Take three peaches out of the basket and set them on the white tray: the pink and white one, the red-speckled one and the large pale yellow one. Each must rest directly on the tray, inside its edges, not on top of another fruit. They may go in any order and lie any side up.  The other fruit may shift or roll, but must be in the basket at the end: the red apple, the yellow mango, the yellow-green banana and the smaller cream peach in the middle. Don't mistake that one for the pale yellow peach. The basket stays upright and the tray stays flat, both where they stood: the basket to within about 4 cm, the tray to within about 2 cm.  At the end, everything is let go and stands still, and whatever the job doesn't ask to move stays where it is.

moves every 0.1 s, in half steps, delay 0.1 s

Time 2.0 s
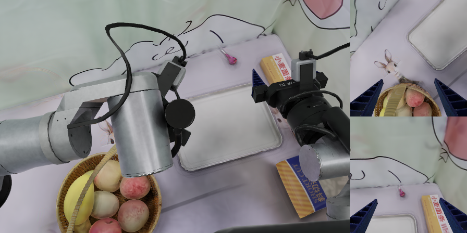C566 R560665358478532592597498524104e582655230 L489657316503591542589517459087e428602273

L530538448494514513500
L519522468497508508500
L513522470497506508500
L513532455496510514500e532478517
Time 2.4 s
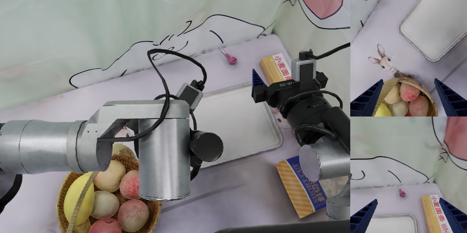C566 R560665358478532592597498524104e582655230 L494663308498592539585522452087e434600277

L517542442494512515500e541472520
L509522469499508510500
L501524466495508509500
L497534451492512515500
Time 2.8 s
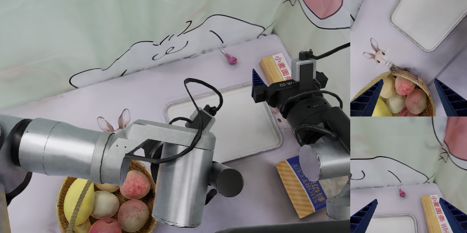C566 R560665358478532592597498524104e582655230 L496669299493593537580527447087e440597279

L495542441491514519500e541484512
L480542446489514519500e529472510
L468534459491516517500
L469532463490512515500
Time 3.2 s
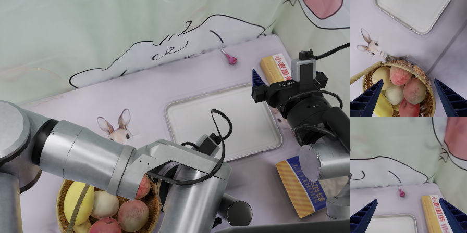C566 R560665358478532592597498524104e582655230 L493678288484594531570533436087e445595281

L485518480493508509500e514484504
L481512489495506507500e505472505
L476510496497506506500
L473514492493506507500
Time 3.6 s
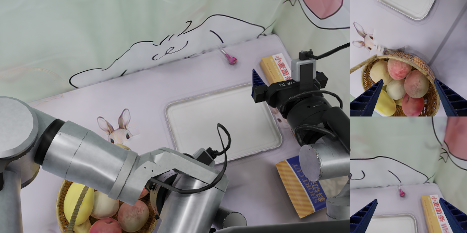C566 R560665358478532592597498524104e582655230 L489681284481594528564533431087e446594281

L479512493493506505500
L482510495495504503500e498486500
L486508496e502482502
L488504498499502504500
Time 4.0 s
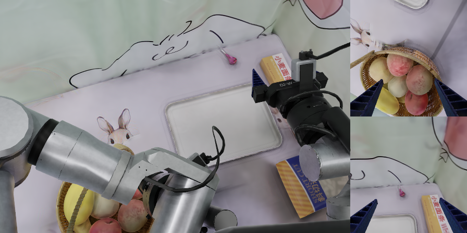C566 R560665358478532592597498524104e582655230 L485683283479595525561533428087e445592281

L488504498497504504500
L490504499
L490504499498502502500
L492504497
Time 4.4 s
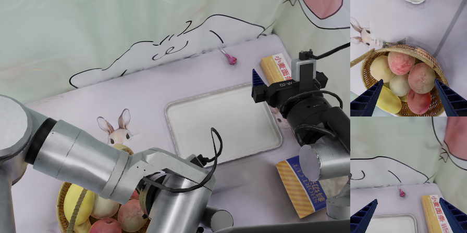C566 R560665358478532592597498524104e582655230 L483684283477594524559533426087e444591281

L496504497
hold
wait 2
L488522514493500491500
L473544530488500484500
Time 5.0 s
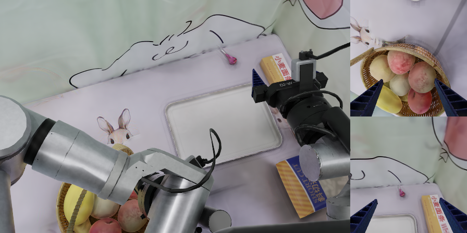C566 R560665358478532592597498524104e582655230 L483686283479595523558531425087e443592280

L467542531492496487500
L476546523494496489500
L483548518495498491500
L482544513497496495500
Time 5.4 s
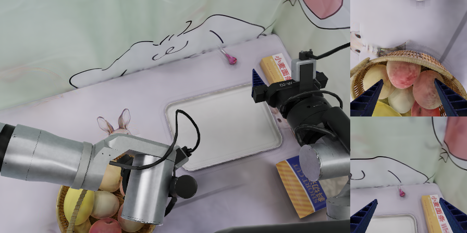C566 R560665358478532592597498524104e582655230 L478696289489598516561520423087e432595276

L486536512497498495500
L491520509
L491516505
L495518503e495522493
